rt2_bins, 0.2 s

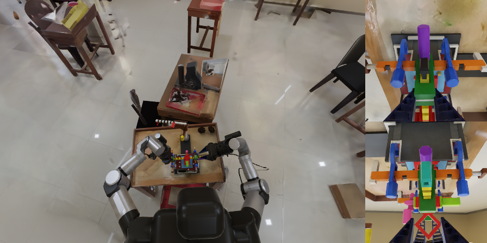R 430 -99 192, 1 70 -71, -100 1 -1, 32. L 429 101 167, 1 -25 -97, 100 2 1, 22. Camera 51 19 1338, 50 -1 -87, -4 -100 -2

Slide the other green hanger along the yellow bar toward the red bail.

0 128 128 128 128 128 128 175 128 128 130 130 128 127 255
